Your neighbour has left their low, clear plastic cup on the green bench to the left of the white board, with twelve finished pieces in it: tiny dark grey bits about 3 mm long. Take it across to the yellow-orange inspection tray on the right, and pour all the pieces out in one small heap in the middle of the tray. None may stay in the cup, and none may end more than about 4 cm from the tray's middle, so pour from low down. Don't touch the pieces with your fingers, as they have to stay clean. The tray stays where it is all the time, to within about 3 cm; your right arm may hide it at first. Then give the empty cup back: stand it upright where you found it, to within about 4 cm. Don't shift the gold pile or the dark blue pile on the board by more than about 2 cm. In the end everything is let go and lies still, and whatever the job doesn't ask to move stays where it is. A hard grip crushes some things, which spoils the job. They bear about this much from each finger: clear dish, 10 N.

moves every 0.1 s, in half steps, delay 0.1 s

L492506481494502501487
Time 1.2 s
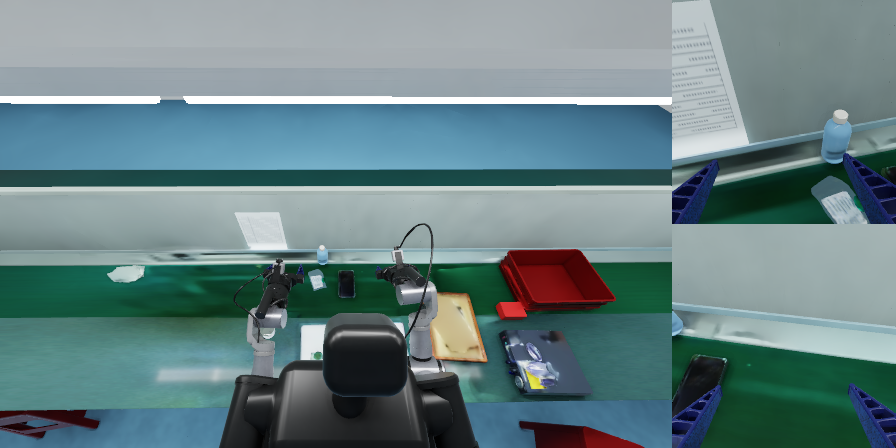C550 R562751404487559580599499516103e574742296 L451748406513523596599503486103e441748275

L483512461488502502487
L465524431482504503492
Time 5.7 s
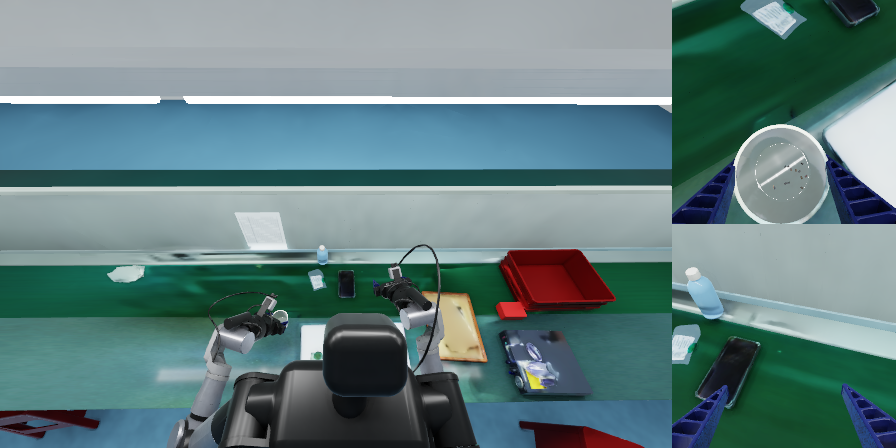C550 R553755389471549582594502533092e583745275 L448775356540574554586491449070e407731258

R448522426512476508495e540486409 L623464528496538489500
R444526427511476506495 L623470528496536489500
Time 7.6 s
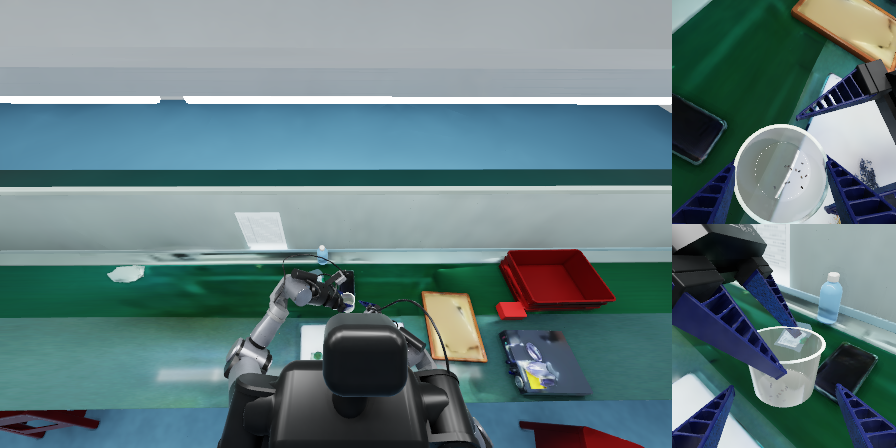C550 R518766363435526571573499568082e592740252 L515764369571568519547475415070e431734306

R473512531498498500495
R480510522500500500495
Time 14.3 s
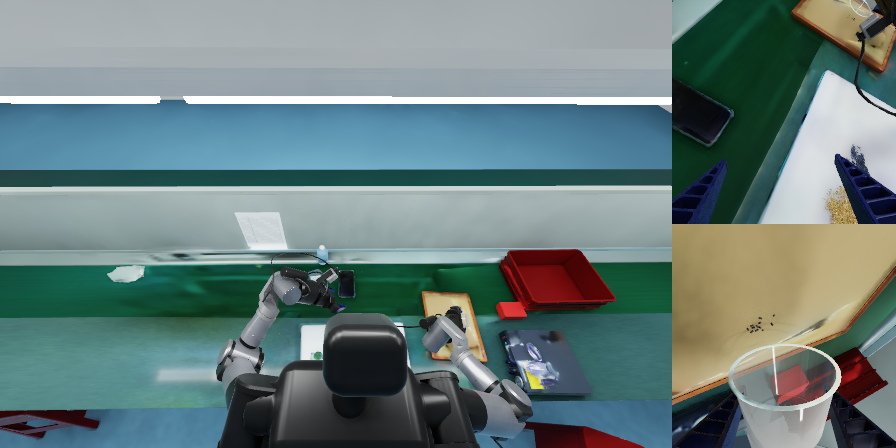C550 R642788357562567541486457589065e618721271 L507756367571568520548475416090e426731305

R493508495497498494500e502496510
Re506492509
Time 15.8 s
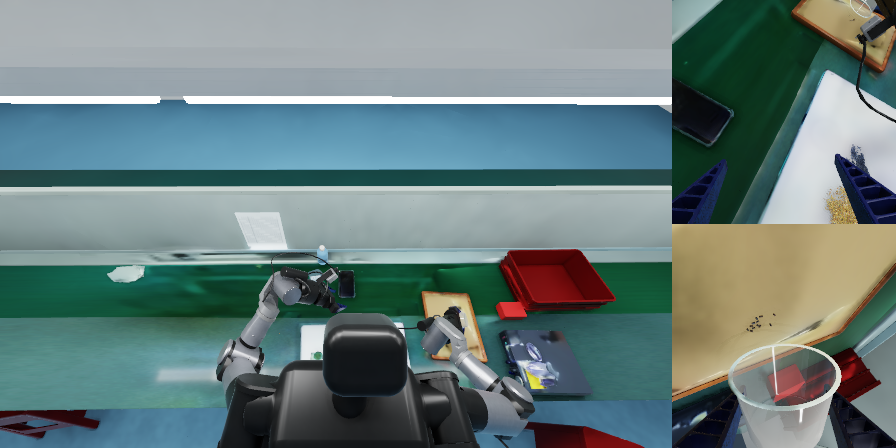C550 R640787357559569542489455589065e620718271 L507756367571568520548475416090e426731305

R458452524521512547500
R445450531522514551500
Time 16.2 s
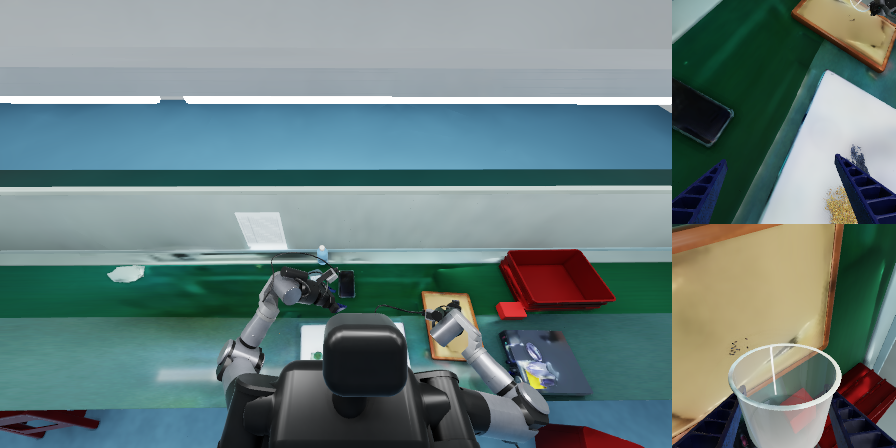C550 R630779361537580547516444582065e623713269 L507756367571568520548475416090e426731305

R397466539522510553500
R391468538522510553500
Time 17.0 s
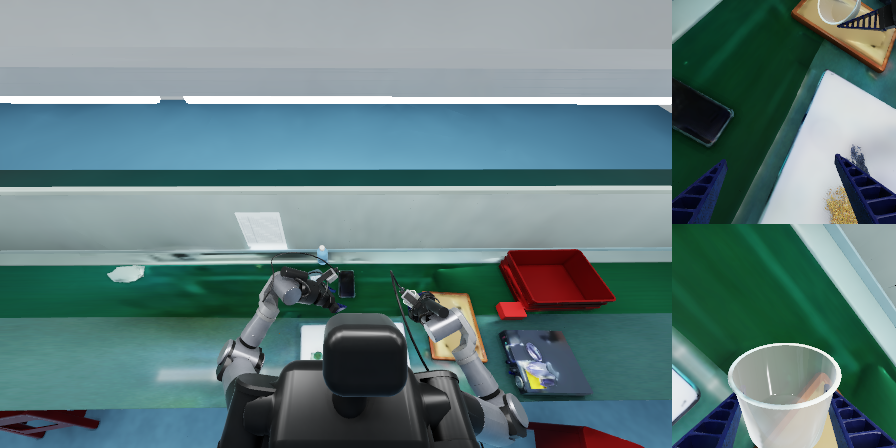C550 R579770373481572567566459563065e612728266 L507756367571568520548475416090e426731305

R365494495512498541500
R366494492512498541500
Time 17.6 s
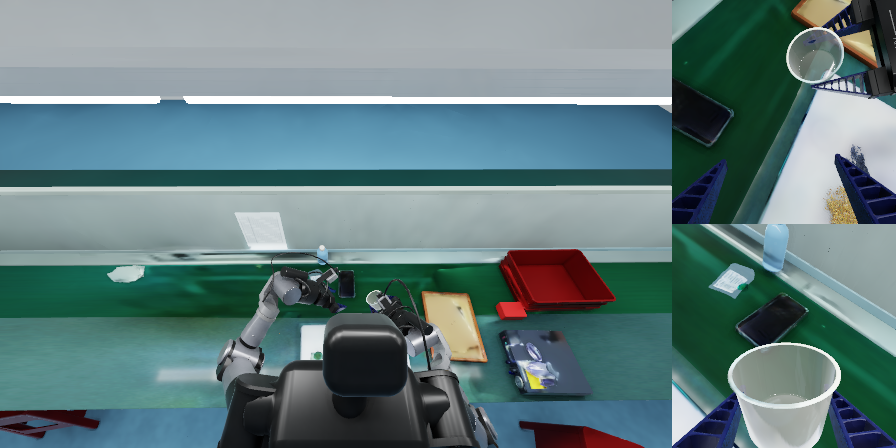C550 R541769371453550573576481562065e596739259 L507756367571568520548475416090e426731305

R380502490509490535500
R389502492508490533500
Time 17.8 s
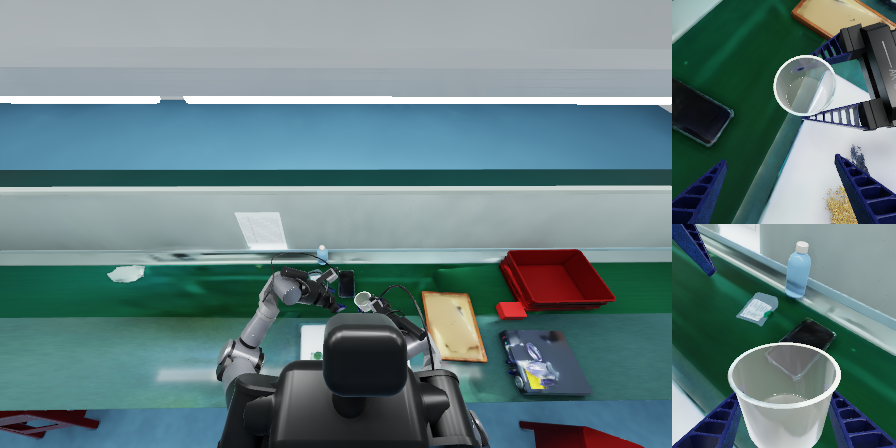C550 R528768369444540573576490564065e591742257 L507756367571568520548475416090e426731305

R419500501507492525500
R440500503506492519500
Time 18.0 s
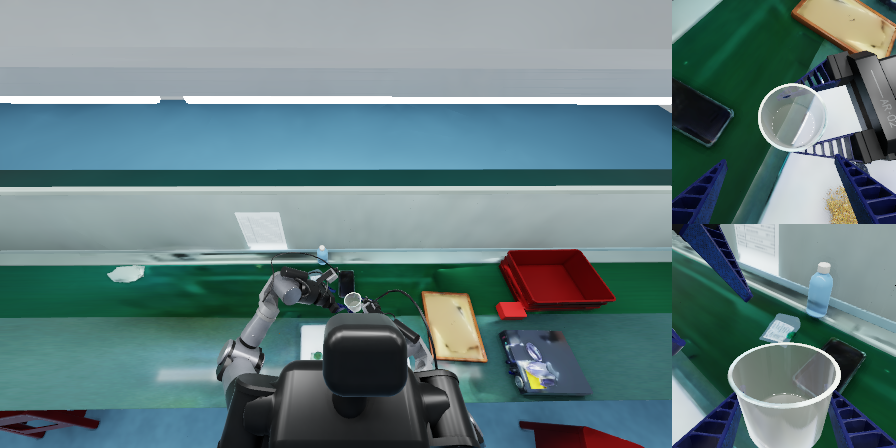C550 R518768369438531572575496566065e589743258 L507756367571568520548475416090e426731305

R472500505503496508500
R494504501
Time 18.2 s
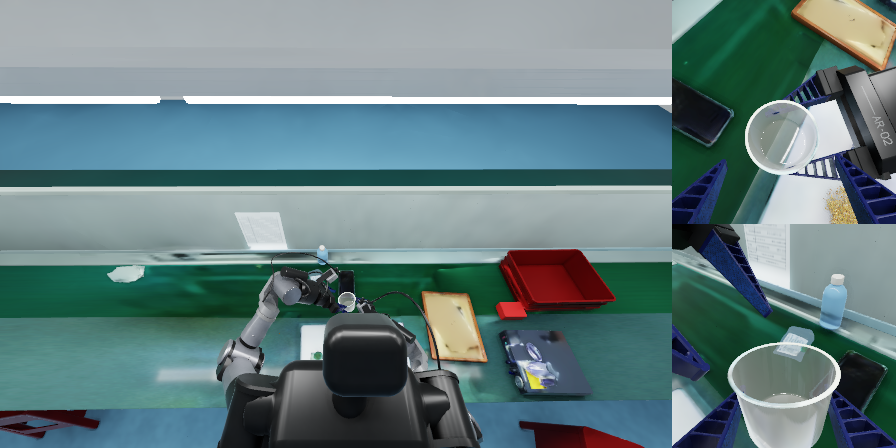C550 R512768369434526571573500568065e589743260 L507756367571568520548475416090e426731305

hold
hold
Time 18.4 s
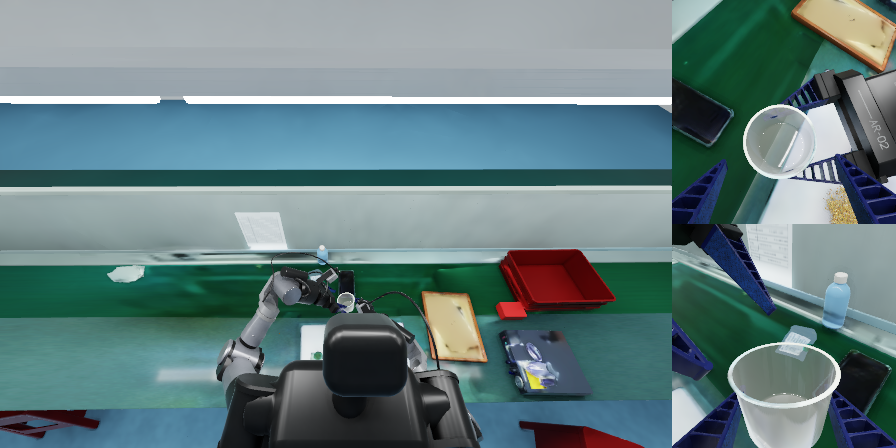C550 R512769369434527570573500568065e588743260 L507756367571568520548475416090e426731305

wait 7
L511512504500500500495
L522524508500500498495
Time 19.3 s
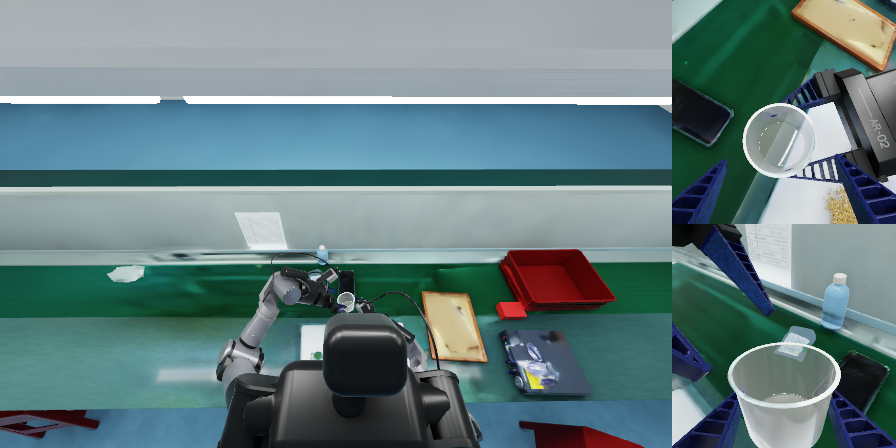C550 R513768369434526571573499568065e588743260 L508757367571568520548475416089e426732305

L530532511498500500495
L530532511498500500495
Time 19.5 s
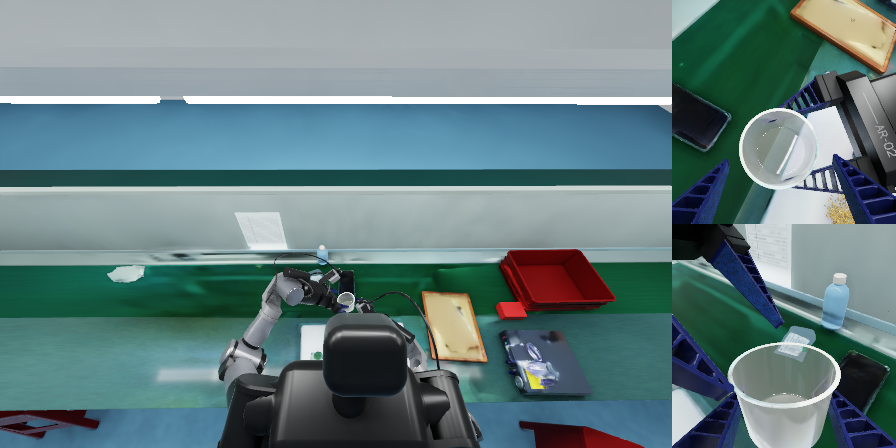C550 R513768369434526571573499568065e588743260 L511760368571568519548474416085e429733305

L526524509500500500495
L516518507500500500495
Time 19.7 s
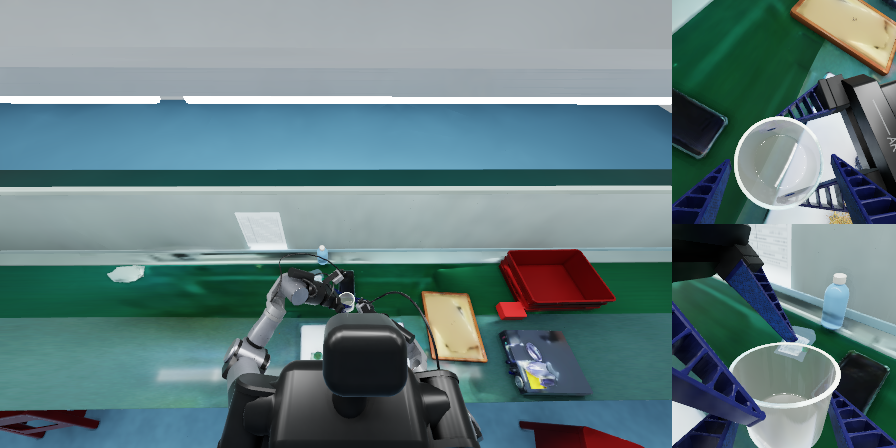C550 R513768369434526571573499568065e588743260 L513762368571568519547474416083e430733306

L509508504500500500495
L503502504500500500495
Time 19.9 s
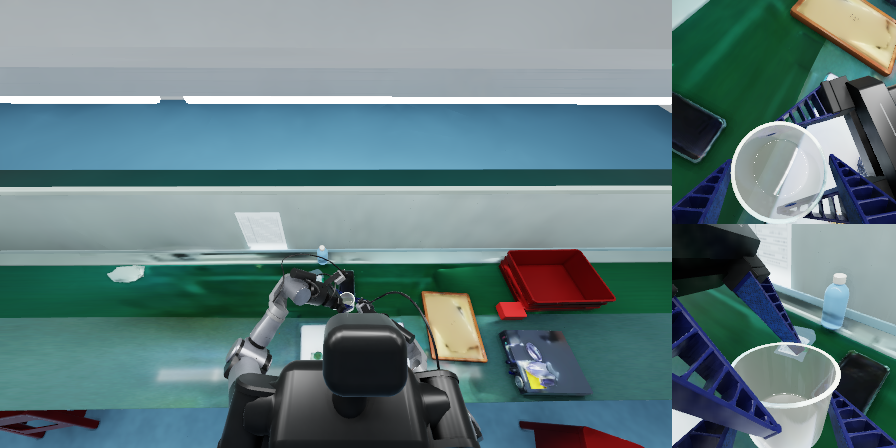C550 R513768369434526571573499568065e588743260 L515764368571568519547473416079e431734306

L501500504500500500495
L499500504500500500495
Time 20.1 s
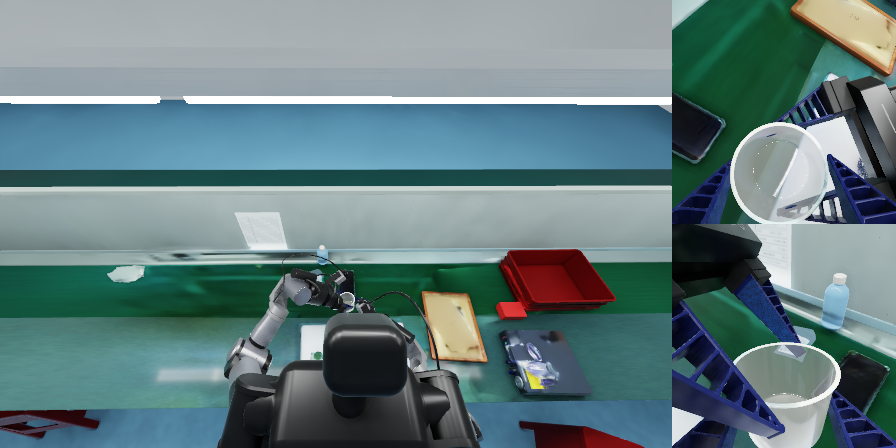C550 R513768369434526571573499568065e588743260 L515764369571568518547473416076e432734306

L500500502500500500495
L500498502502500500495
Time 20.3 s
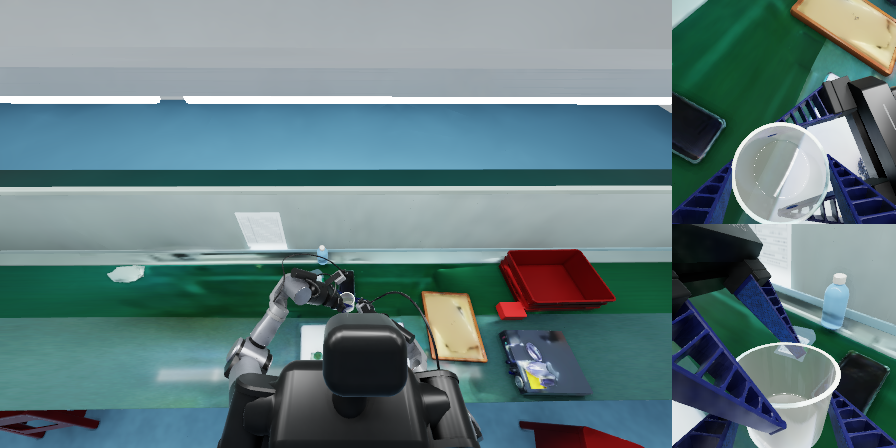C550 R513768369434526571573499568065e588743260 L515764369571568518547473416072e432734306

hold
hold
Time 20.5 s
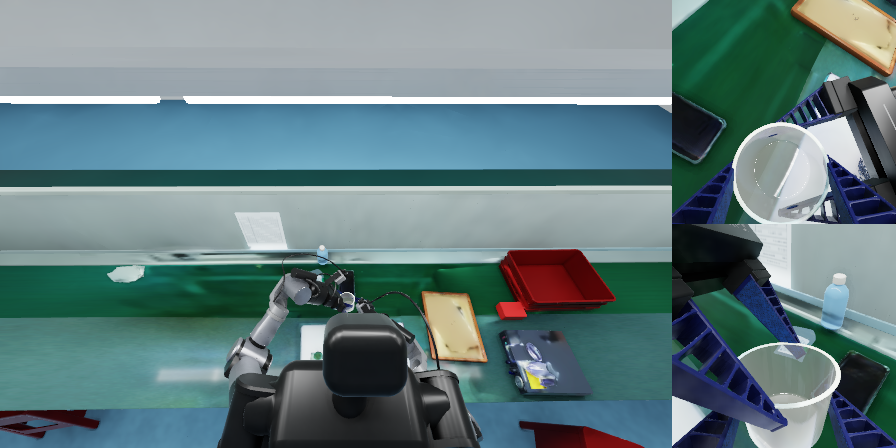C550 R513768369434526571573499568065e588743260 L515764369571568519547473416071e432734306

hold
hold
R498500498500500500519
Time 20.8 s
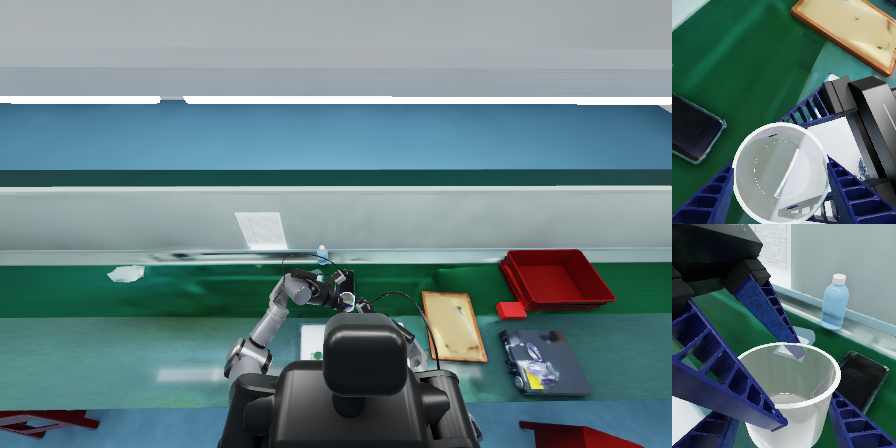C550 R513768369434526571573499568065e588743260 L515764369571568519547474416071e432734306

R498500498500500500519
R500500498500500500512
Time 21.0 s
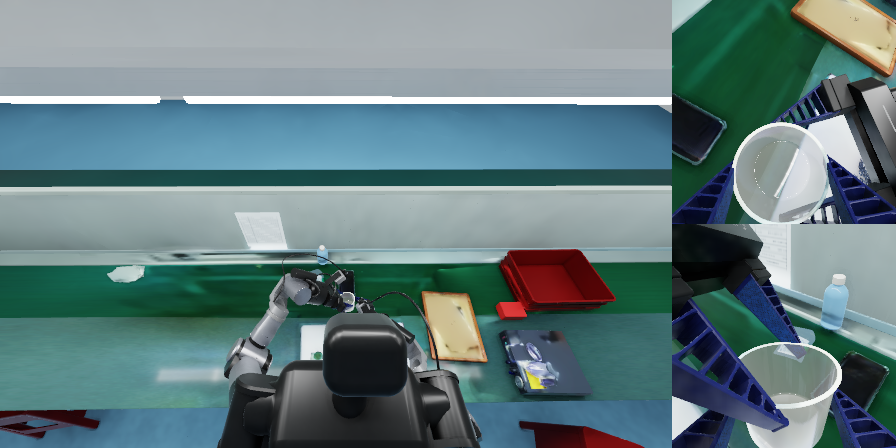C550 R513768369435526571573499568076e588743260 L515764369571568519547474416071e432734306

hold
hold
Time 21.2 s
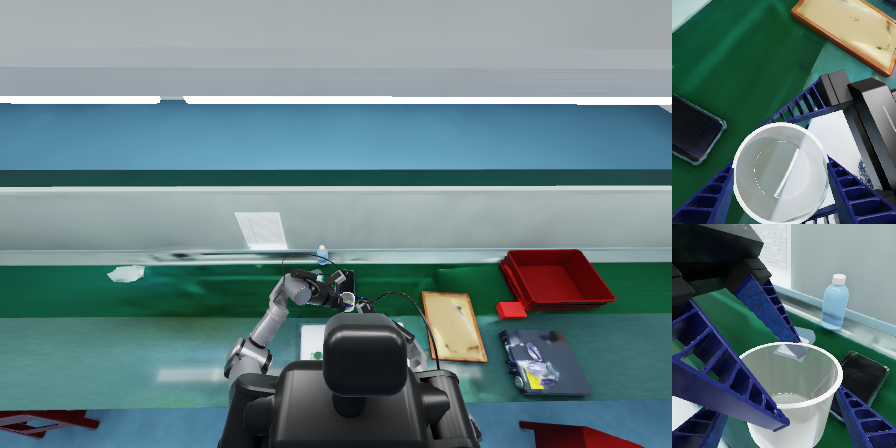C550 R513768369435526571573499568083e588743260 L515764369571568519547474416071e432734306

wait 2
R514496485
R525490473
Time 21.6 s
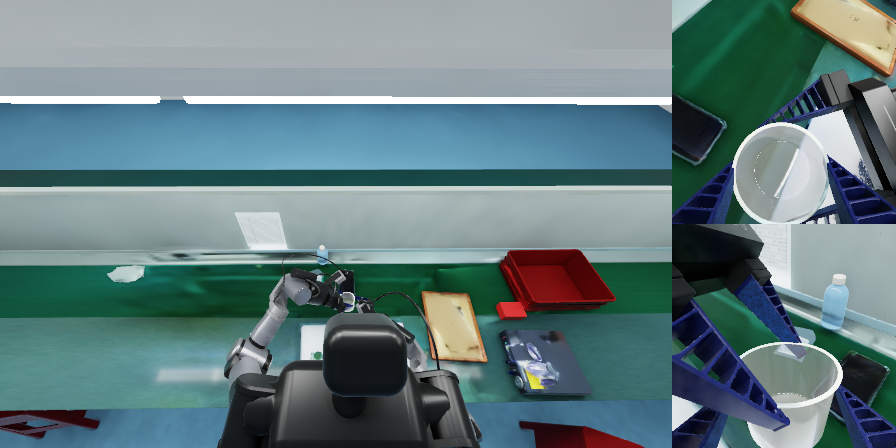C550 R513768368434526571573499568083e590743258 L515764369571568519547474416071e432734306

R539484460
R546480453
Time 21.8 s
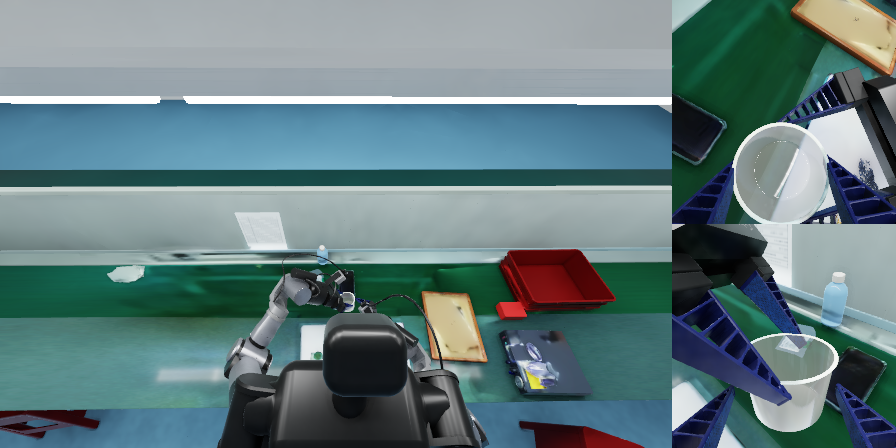C550 R516767365434526571573499568083e592741256 L515764369571568519547474416071e432734306

R543484457 L480500500
R534486465 L459498499
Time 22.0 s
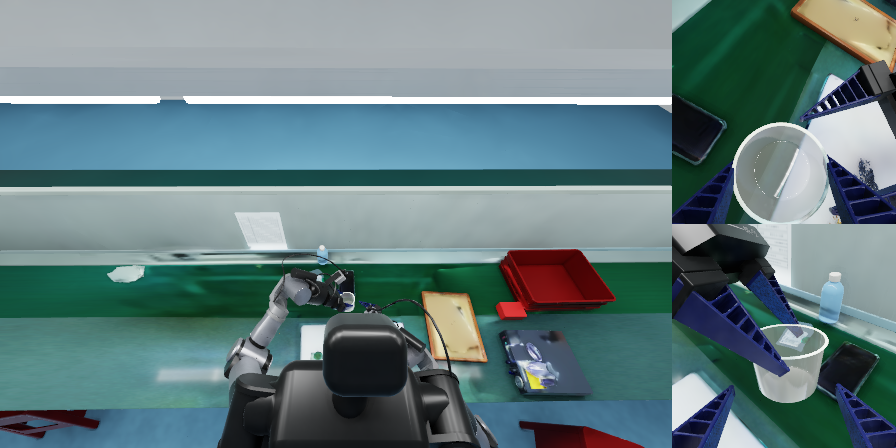C550 R520765360434526571573500568083e597738252 L515764369571567519547474416071e431734306

R519490484 L428498497498494502495
R508496497 L409498494501490504508
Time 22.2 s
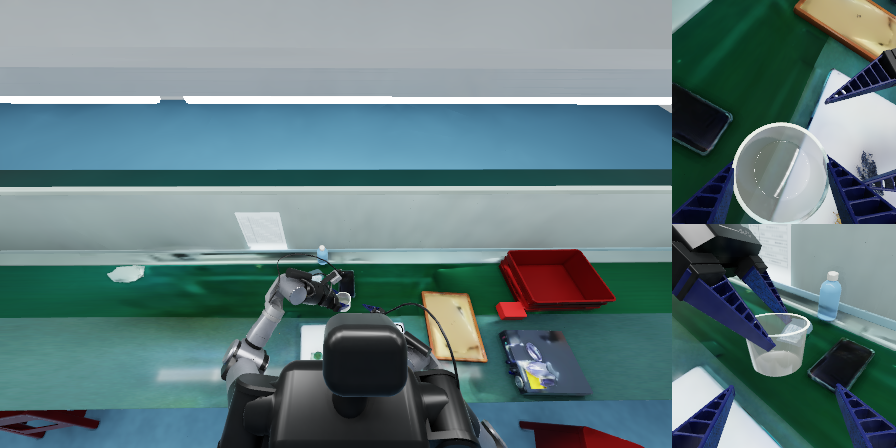C550 R523764357434526571573499568083e600735249 L509764369571568519548474416071e428733304

L390502490501484506500
L381504483503482506500
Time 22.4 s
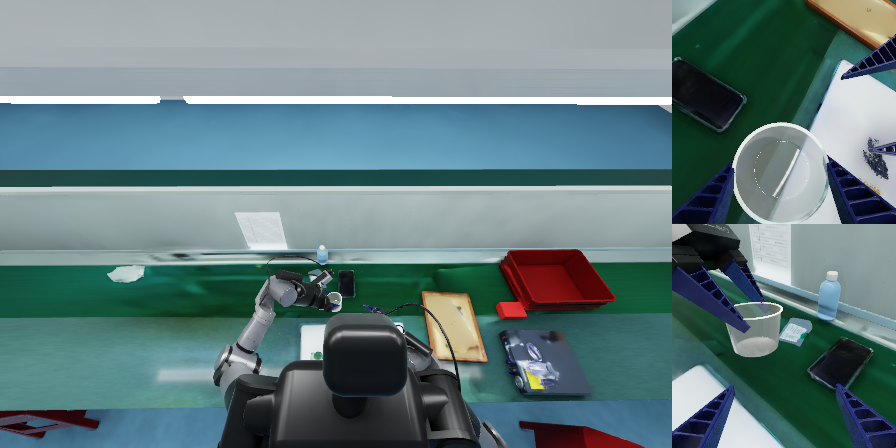C550 R523764357434526571573499568083e600734249 L499764369569569523552475418071e422733300

L378508480503478508500
L380510477503474508500
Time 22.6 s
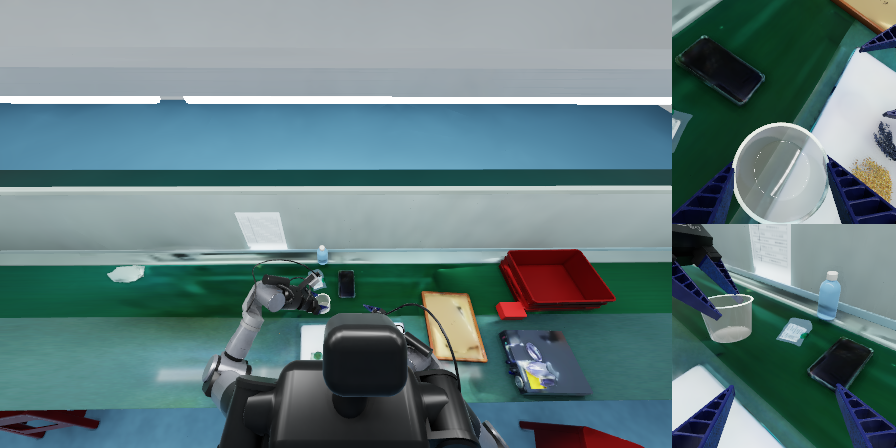C550 R524764357434526571573499568083e601734249 L483765366564571530560478423071e414732291

L382516475504470509500
L379522474504468511500
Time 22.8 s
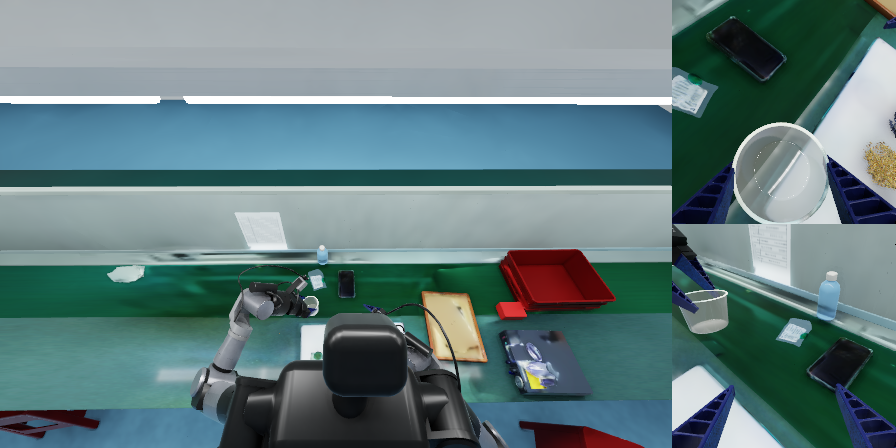C550 R524764357434526571573499568083e601734249 L474766365560572536566481428071e410732284

L384528469504466511500
L384532469506464511500
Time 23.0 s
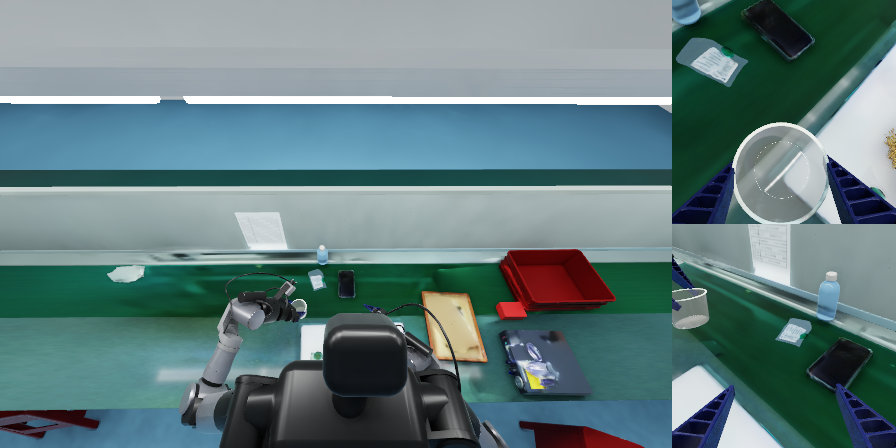C550 R524764357435526571573499568083e601734249 L461768362552574544575485436071e407731274

L390542465504464511500
L394550467504464511500
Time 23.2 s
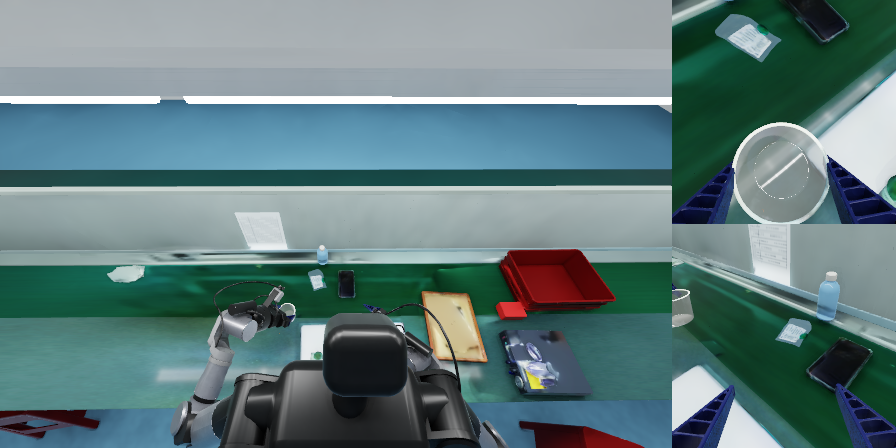C550 R524764357435526571573499568083e601734249 L449772359542575551583490446071e406731263

L413556469504468509500
L425562471503472508500
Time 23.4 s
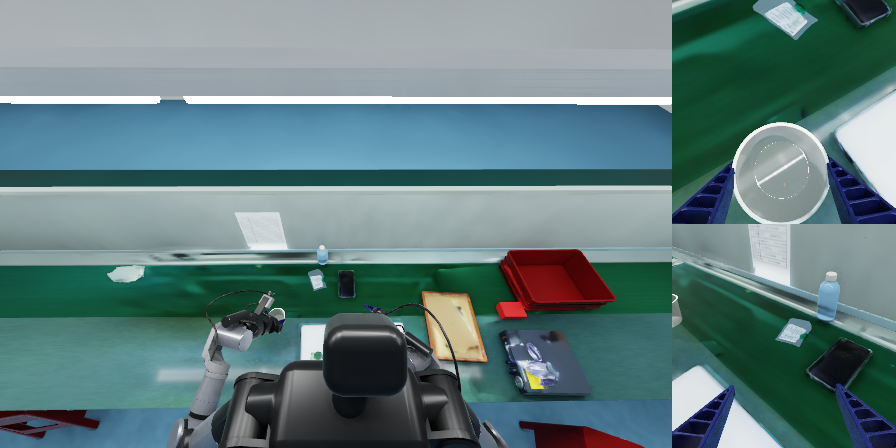C550 R524764357435526571573499568083e601734249 L437778356530575559591496459071e408731252

L447564477501480506500
L460566483501484504500
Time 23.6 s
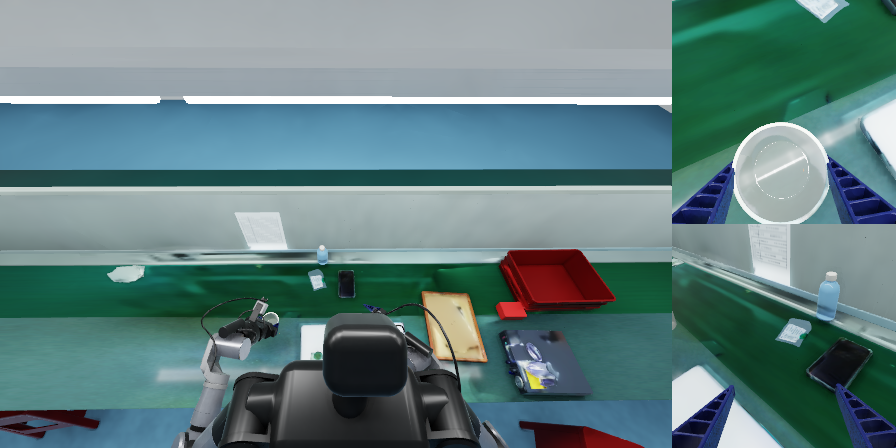C550 R524764357435526571573499568083e601734249 L432783354525575561593498464071e411732248

L480556490500490502500
L488552490
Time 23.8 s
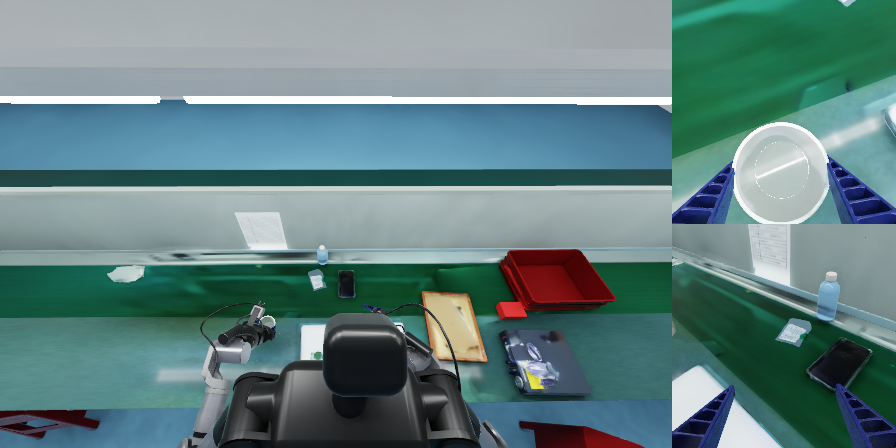C550 R524764357435526571573499568083e601734249 L428789353521575563595500469071e414733245

L495536497
L499528496
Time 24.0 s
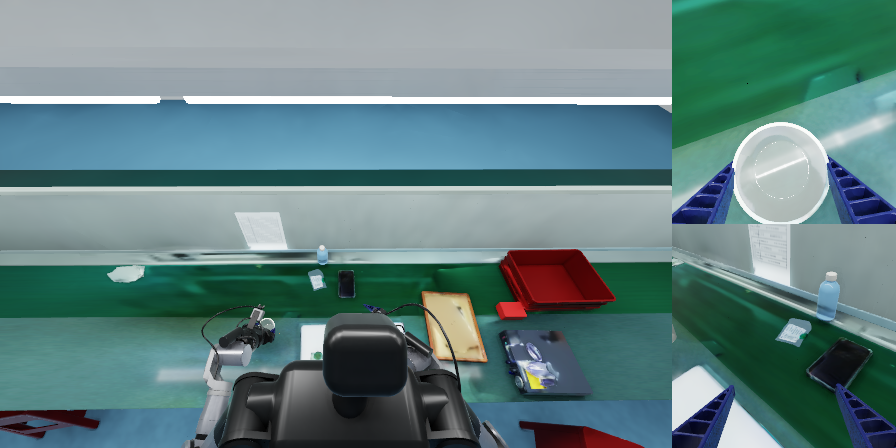C550 R524764357435526571573499568083e601734249 L427793352520575563595500470071e415734244

L502514500
L502506500
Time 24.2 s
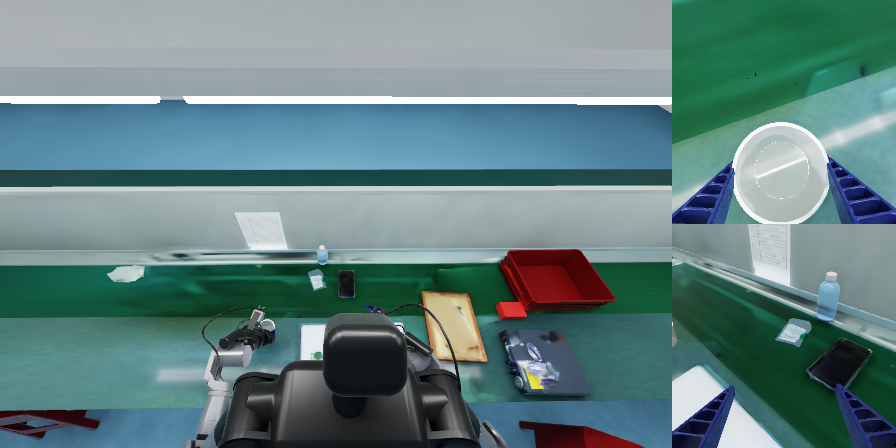C550 R524764357435526571573499568083e601734249 L427796352520575563595500470071e415734244

hold
hold
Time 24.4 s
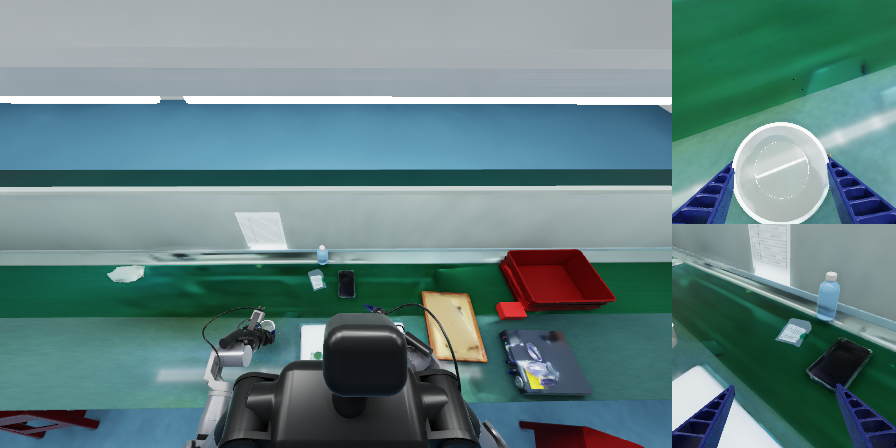C550 R524764357435526571573499568083e601734249 L427796352520575563595500470071e415734244

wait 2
L502500502500498500520
L502500500500498500520
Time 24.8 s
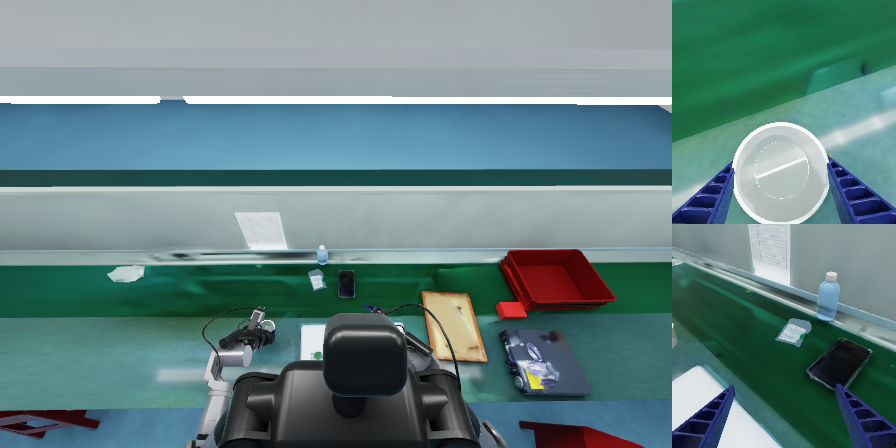C550 R524764357435526571573499568083e601734249 L427796352519575563596500470074e416734244

L502500500500500500512
hold
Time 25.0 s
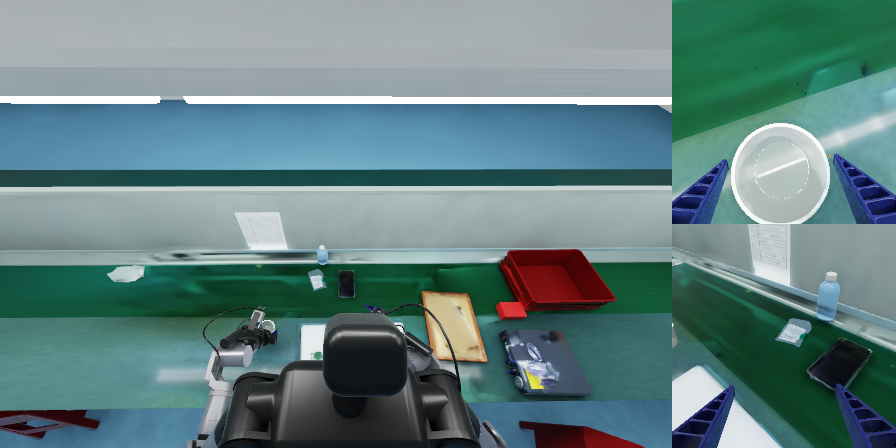C550 R524764357435526571573499568083e601734249 L427796352519575563596500471089e416735244

L499488492
L495476485
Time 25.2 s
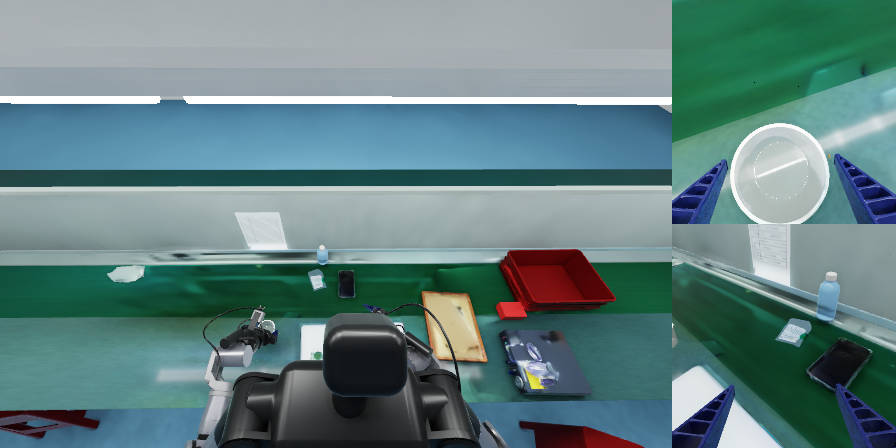C550 R524764357435526571573499568083e601734249 L427795352519575563596500471089e416734244

L491458475
L488446470
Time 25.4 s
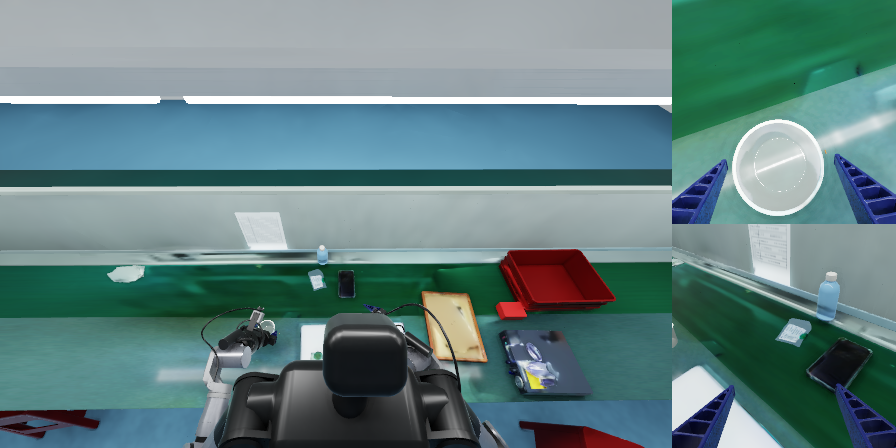C550 R524764357435526571573499568083e601734249 L427792350520575563596500470089e415733242

L488442470
L488444470
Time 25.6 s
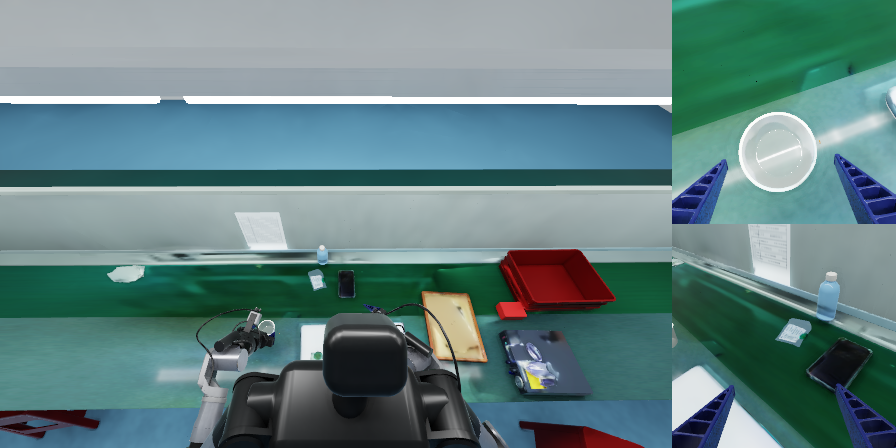C550 R524764357435526571573499568083e601734249 L426785346520575563596500471089e413729238

L491454475
L492464481
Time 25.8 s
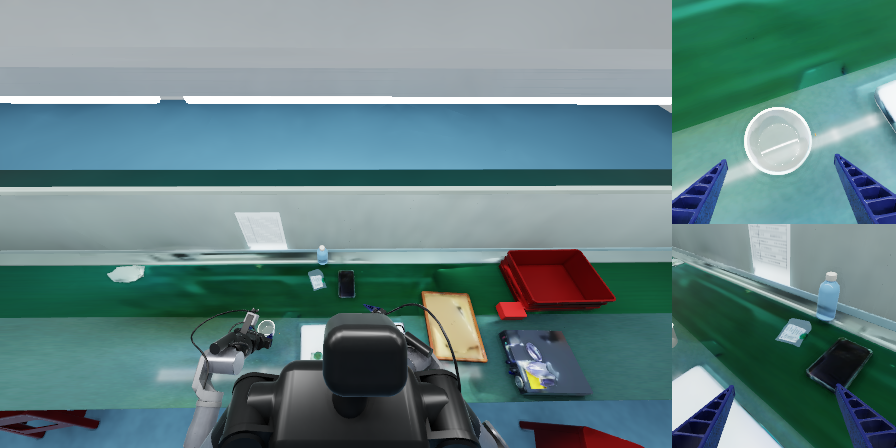C550 R524764357435526571573499568083e601734249 L425782344520575563596500470089e412728236

L496482491
L497496496
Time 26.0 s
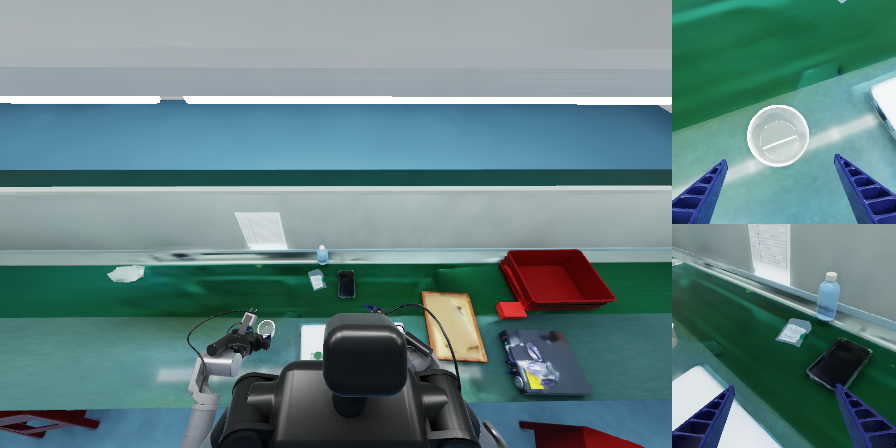C550 R524764357435526571573499568083e601734249 L425778342520575563596500470089e412726235

hold
hold
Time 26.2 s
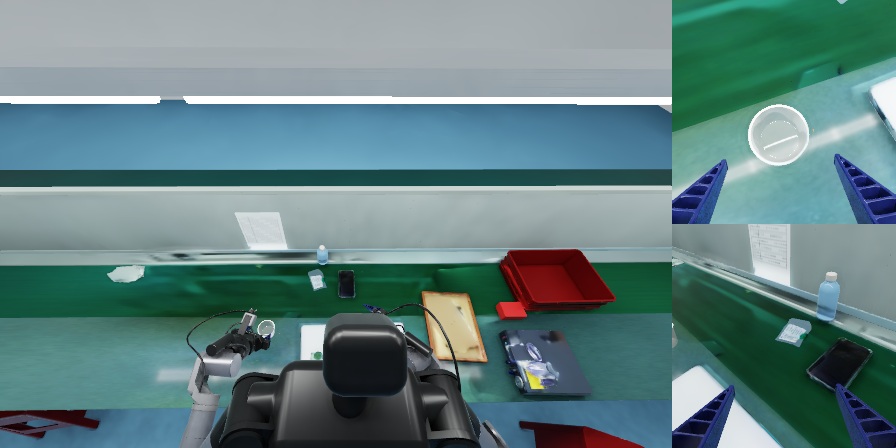C550 R524764357435526571573499568083e601734249 L425778342520575563596500470089e411726235

hold
hold
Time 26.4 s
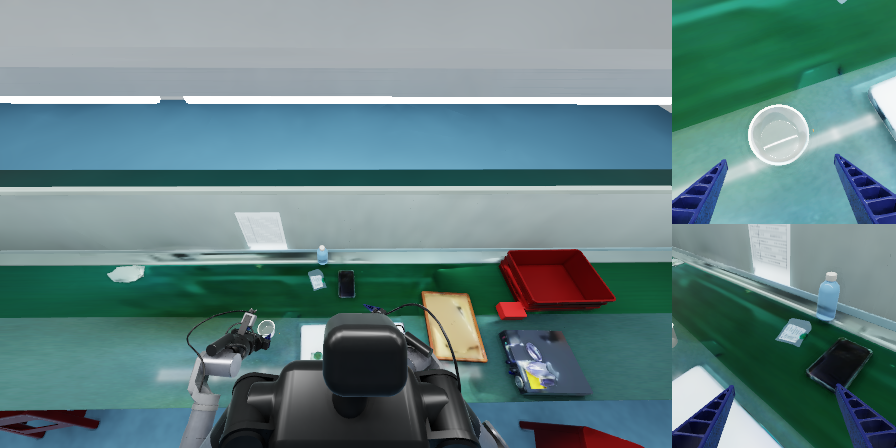C550 R524764357435526571573499568083e601734249 L425778342520575563596500470089e411726235

hold
hold
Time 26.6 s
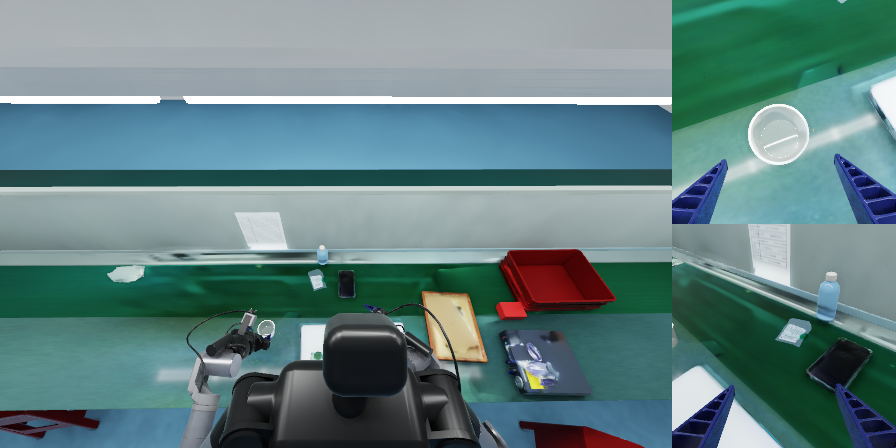C550 R524764357435526571573499568083e601734249 L425778342519575563596500471089e411726235

hold
hold
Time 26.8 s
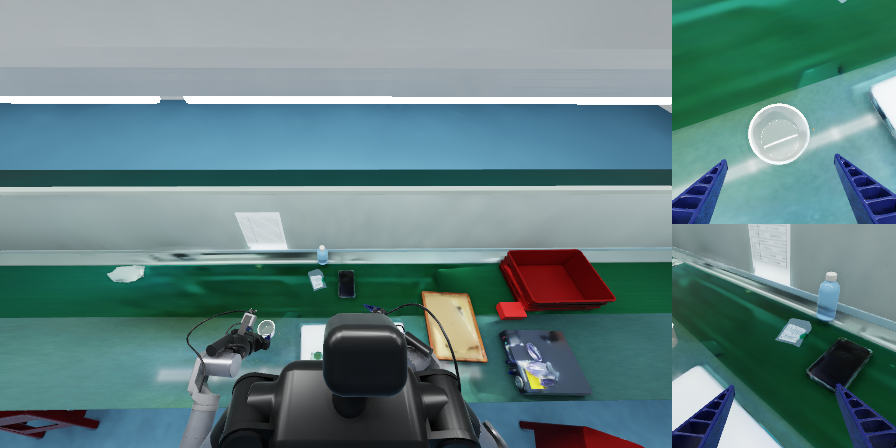C550 R524764357435526571573499568083e601734249 L425778342519575563596500471089e411726235

hold
hold
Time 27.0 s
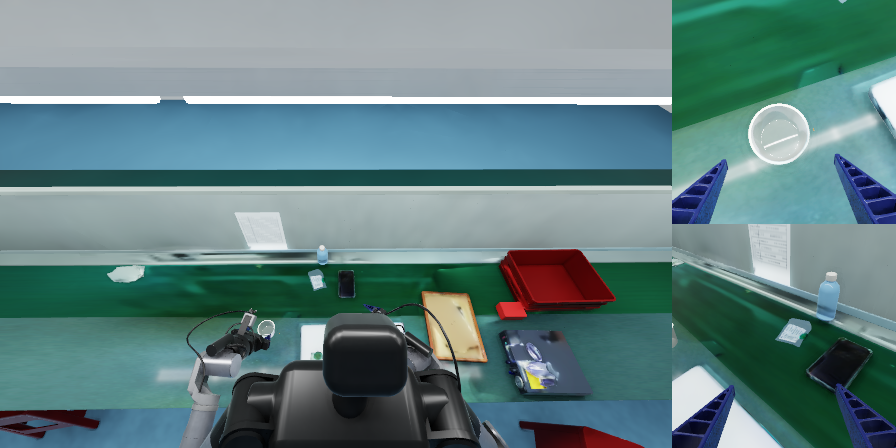C550 R524764357435526571573499568083e601734249 L425778342519575563596500471089e412726235

hold
hold
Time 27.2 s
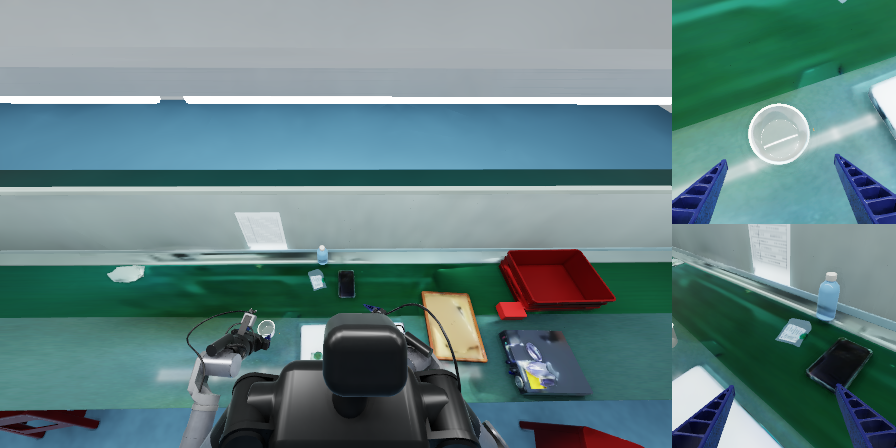C550 R524764357435526571573499568083e601734249 L425778342519575563596500471089e412726235

done
